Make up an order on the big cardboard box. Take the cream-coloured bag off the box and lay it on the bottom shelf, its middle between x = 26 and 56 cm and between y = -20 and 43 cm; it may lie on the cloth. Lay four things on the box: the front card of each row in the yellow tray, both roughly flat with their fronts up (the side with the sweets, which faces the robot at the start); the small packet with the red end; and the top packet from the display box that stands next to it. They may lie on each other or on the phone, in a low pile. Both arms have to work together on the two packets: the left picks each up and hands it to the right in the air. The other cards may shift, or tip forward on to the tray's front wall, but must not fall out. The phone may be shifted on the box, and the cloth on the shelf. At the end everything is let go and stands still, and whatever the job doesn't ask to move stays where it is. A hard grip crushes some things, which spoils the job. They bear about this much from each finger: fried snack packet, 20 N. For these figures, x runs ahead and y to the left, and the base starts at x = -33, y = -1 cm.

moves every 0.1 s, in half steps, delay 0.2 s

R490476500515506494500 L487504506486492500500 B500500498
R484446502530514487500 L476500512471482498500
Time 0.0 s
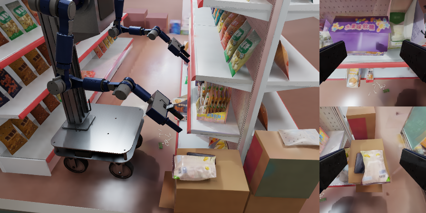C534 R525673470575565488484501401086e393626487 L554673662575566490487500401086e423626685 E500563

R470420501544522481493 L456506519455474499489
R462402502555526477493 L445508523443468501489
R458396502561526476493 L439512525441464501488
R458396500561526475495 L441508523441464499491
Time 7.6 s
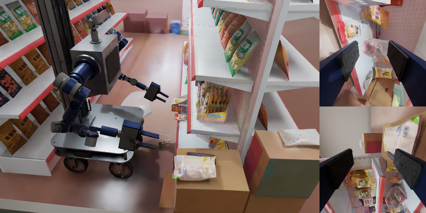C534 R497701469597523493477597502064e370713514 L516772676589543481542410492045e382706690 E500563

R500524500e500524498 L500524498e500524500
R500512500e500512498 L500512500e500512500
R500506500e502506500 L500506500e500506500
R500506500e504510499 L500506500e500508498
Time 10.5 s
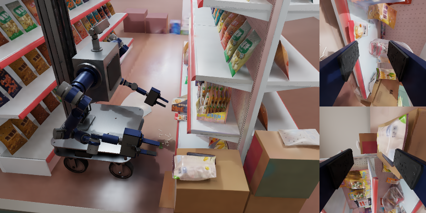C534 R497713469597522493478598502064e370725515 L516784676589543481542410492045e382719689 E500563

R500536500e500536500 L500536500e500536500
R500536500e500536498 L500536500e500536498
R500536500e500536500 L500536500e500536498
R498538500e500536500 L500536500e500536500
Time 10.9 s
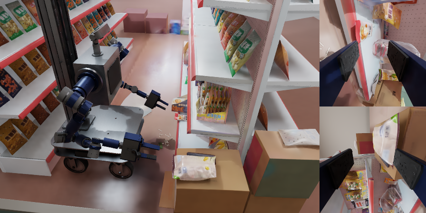C534 R497720469597522493478598502064e370732515 L516791676589543481542409492045e382726689 E500563

R500524500e500524500 L500526500e500524500
R500512500e502512500 L500514500e500510500
R500506500e502506500 L500506500e500506500
R500506500e502508498 L500504500e500506498
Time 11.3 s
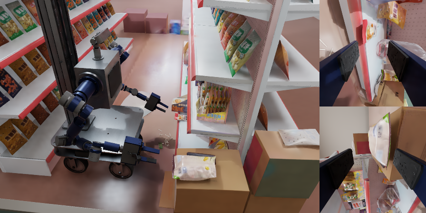C534 R497725469597522493478597502064e370737514 L516796676589542481542409492045e382731689 E500563

R500506500e502510498 L500506500e498508498
R500508500e502508498 L500508500e500508500
R500506500e502508498 L500506500e500506500
R500506500e504510497 L500506500e498508500
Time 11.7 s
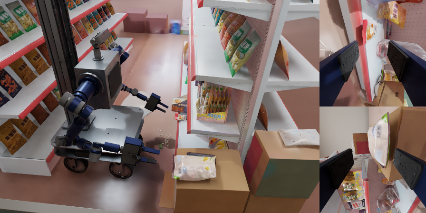C534 R497726469597522493478597502064e370738515 L516797676589542481542409492045e382731689 E500563

R500506500e504512497 L500506500e498510500
R500506500e502510498 L498508500e498508500
R500506500e502508498 L498506500e498506500
R500506500e504510497 L500506500e498508500
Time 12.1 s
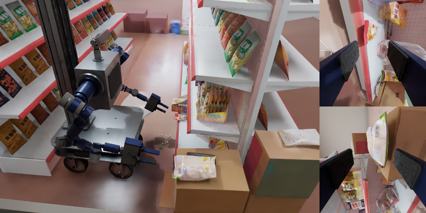C534 R497727469597523493478597502064e369739515 L516798676589542481542409492045e382733689 E500563

R500506500e504512497 L500506500e498510500
R500506500e502510500 L500508500e500508500
R500506500e502506500 L500506500e500506500
R500506500e502510498 L500506500e498508500
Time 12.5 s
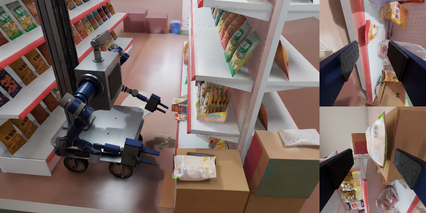C534 R497728469597523493477597502064e369740515 L516799676589542481542409492045e382734689 E500563

R500506500e504512497 L500506500e498508500
R500504502e502506500 L500506502e500506500
Re502502500 Le500502500
Re502504498 Le498502500
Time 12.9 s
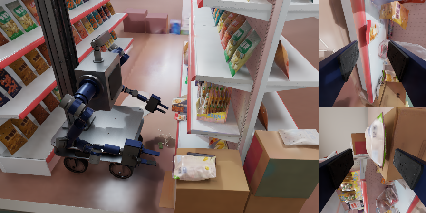C534 R497729469597523493477597502064e369741515 L516800676589542481542409492045e382734689 E500563

Re502504498 Le498502500
Re502504498 Le498502500
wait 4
E500424
E500424
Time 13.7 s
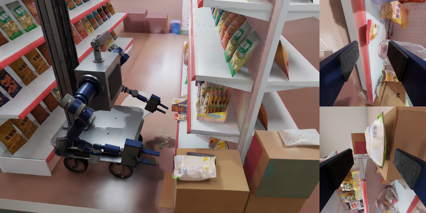C534 R497729469597523493477597502064e369741515 L516800676589542481542409493045e382734689 E500559

E500466
hold
hold
hold
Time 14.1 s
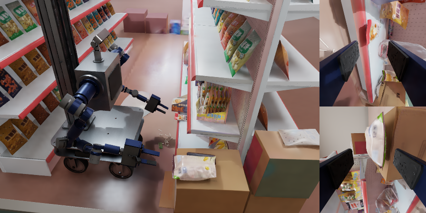C534 R497729469597523493477597502064e370741515 L516800676589542481542409493045e383734690 E500548

R520520499500500500488 L514518500505502491500
R542538500500500500488 L531536501507504483500
R563548502500500498481 L545550505510506474500
R573552503500500498485 L557558505512506470500
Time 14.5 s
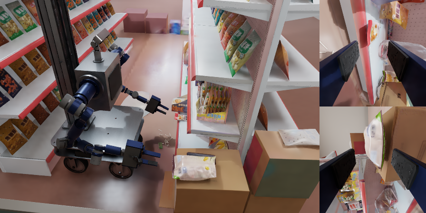C534 R501733469597523493477597501054e373741515 L519804676591538481536407490045e390736697 E500548

R569538502500500498491 L559542501510506474500
R561522499500500498495 L558524493507504483500
R552510498 L555512492505502491500
R548504497 L555508490
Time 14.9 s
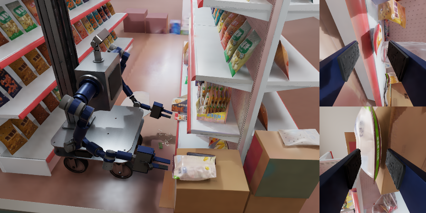C534 R515742469597522493478598501038e382743515 L529814677595523481520404482045e412739707 E500548

R528500498500500500463 L549506490
R508500499500500500463 L543504489
R500500500500500500486 L523500494500500498462
L508494499500500498462
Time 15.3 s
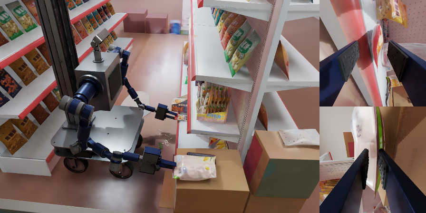C534 R521743468597522493478598501000e389744514 L539815676596522481518403482045e421742704 E500548

L500498500500500500484
hold
hold
hold
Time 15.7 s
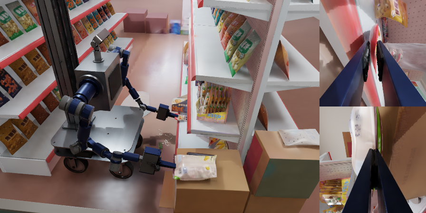C534 R521743469597522493478597501000e389744515 L540815675596521480518403482009e423742703 E500548

R492476501
R484450500
R482446501 L498472500
R484452500 L496444501
R492474499 L492444503
